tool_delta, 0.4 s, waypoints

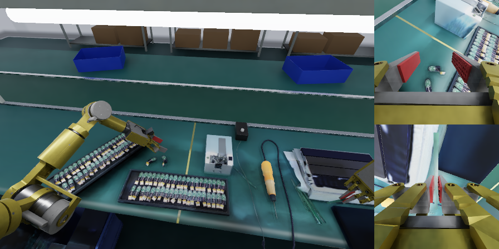R 597 673 305, -14 99 1, 21 4 -98, 7. L -127 662 564, 63 75 20, 40 -9 -91, 63. Base. Camera 781, -1 68 73, 100 1 0

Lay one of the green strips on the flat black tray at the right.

R580588533499514536501 L500500500500500500502 B500500497
